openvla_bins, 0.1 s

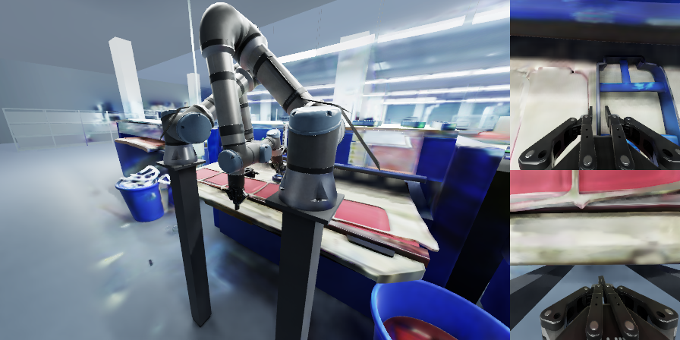R -82 172 807, 0 95 30, 80 18 -58, 1. L 173 20 1232, 21 77 60, 84 17 -51, 29. Camera 488, 0 -95 -30

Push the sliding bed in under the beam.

128 128 128 128 128 128 3 128 127 127 128 128 128 82
